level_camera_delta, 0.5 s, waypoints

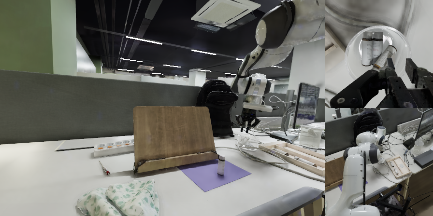R 530 195 799, -10 99 5, -93 -11 35, 25. Camera 305, 0 10 100, 100 -5 0

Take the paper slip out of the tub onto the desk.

R502505507498502498500
